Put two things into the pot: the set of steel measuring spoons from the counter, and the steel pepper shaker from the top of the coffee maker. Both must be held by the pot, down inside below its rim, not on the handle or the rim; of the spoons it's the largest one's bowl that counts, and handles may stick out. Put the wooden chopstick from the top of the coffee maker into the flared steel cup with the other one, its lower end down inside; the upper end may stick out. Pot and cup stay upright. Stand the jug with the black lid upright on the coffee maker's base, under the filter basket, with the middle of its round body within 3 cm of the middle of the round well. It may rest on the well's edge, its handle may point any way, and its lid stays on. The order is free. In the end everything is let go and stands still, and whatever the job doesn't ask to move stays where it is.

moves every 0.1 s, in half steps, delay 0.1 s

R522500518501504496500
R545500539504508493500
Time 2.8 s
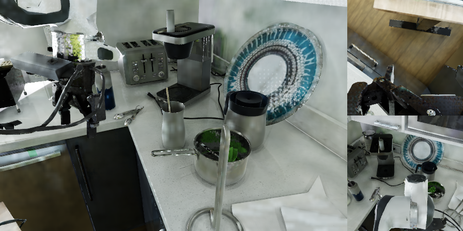C531 R443581360487597480416500554087e359503299

R567500557505510488500
R581496570504514486500
R585496575504514486500
R568494561503512491500
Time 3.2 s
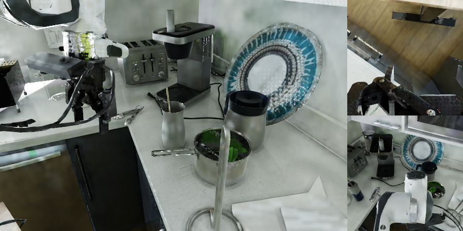C531 R450582366492598483418503557087e363502303

R567494564503512491500
R572492566505514488500
R578492575506514486500
R564492560505512490500
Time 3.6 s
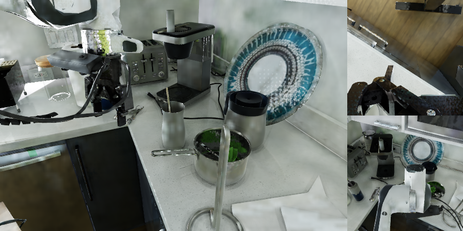C531 R460582374496599485421506561087e369501309

R566494562505512490500
R572492566505514488500
R578492575507516488500
R564492562505514490500
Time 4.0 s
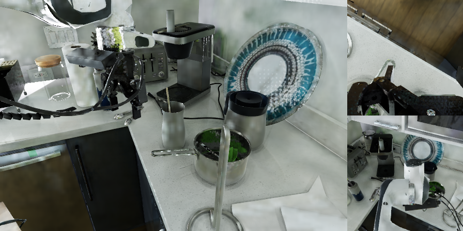C531 R469582381501599487425509565087e374501315

R567496564505514490500
R572496568507514488500
R580494574509516487500
R566494562507512489500
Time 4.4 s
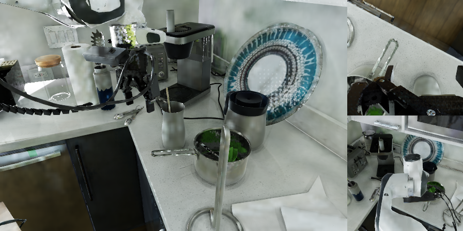C531 R477582390506599490429512569087e380501321

R569494563507514489492
R574496568507516489492
R580494574509518487493
R566496562507514489500
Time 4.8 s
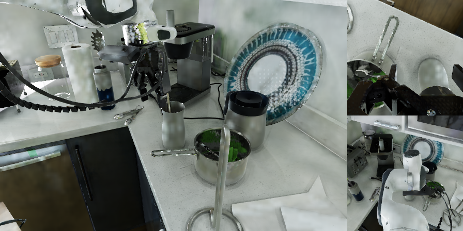C531 R486582397511599492434513574079e386502327

R569498565507514489492
R572496568509516489493
R580496574511518486494
R566496562509514489500
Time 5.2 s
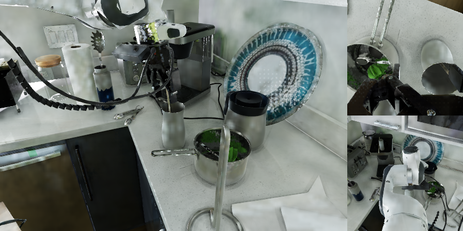C531 R495582405516599495440514579071e391505333

R569498565509516489490
R573498570509518489490
R581496576511520488492
R567496564509516489500
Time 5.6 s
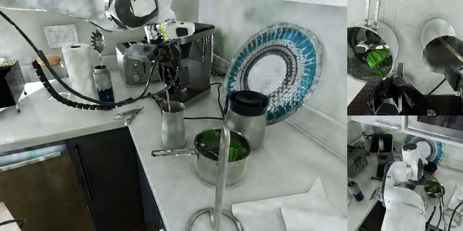C531 R504583413521598498446513583062e397508339

R570498567509516489489
R573498570511518488489
R581498578513520488492
R569498563511516488500
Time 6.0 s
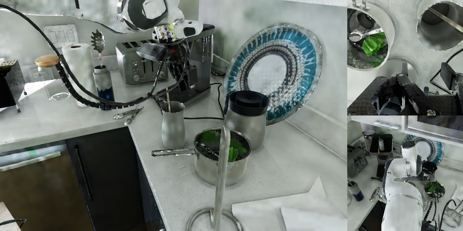C531 R512583422525597500454512588051e403512345

R572500566513518488490
R577502569515520487490
R583500576516522485492
R571500563513518488500
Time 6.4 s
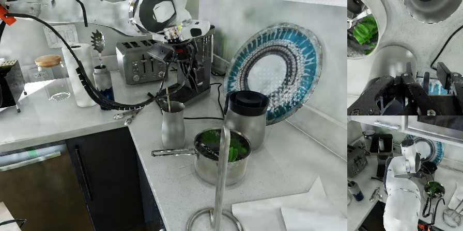C531 R521585430530595503462509592040e408518351

R571504564517520487496
R575506570523524485495
R572506566525522484500
R568518561525522484500
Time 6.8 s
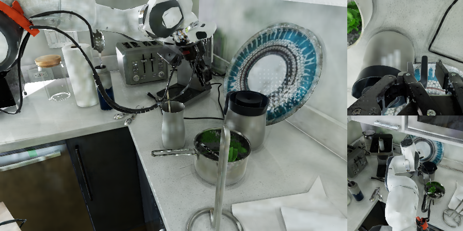C531 R530586438537593508471503596036e413524356

R562524555525520484500
R555526546523518487500
R544520537518516490500
R535516527512510492500
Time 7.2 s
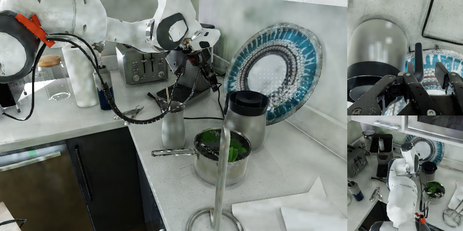C531 R537591445544589514480495598036e416529359

R529512521509506495500
R526510517505504496500
R525510515505504496500
R525508514505504496500
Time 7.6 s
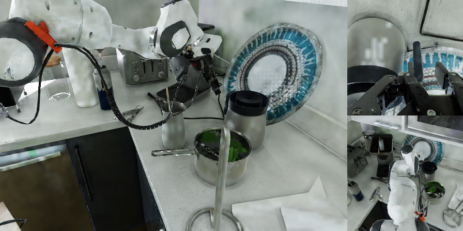C531 R540595447545588515482492598036e418532361

R523508514505502496500
R523508514
R522508512
R522502510
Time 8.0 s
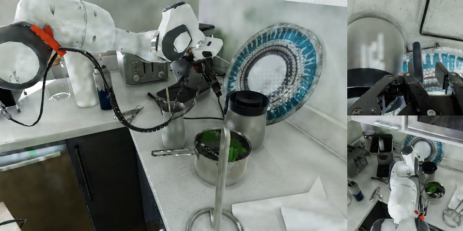C531 R541597447546588515483492598036e419533362

R519498509
R517494508
R515492508
R514492506
